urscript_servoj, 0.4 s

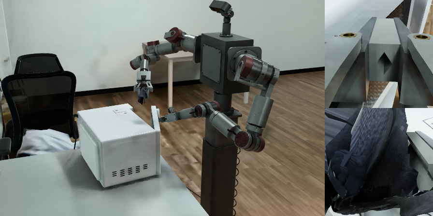R joints 125 -24 -122 -110 109 39 -35, 358 -176 320, 31 85 -42, 94 -34 0, 37. L joints 69 76 -35 -108 -25 39 -2, 308 -11 231, 23 -88 -42, -97 -25 0, 0. Camera 941 1739 977, -32 -88 -34, -94 34 0
servoj([2.1800, -0.4140, -2.1220, -1.9273, 1.8959, 0.6871, -0.6156]) # right
rq_move(142) # right
servoj([1.1993, 1.3346, -0.6157, -1.8864, -0.4438, 0.6780, -0.0326]) # left
rq_move(255) # left

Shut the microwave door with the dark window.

rq_move(255) # right
servoj([1.2539, 1.4696, -0.6627, -1.8376, -0.2464, 0.7290, -0.1118]) # left
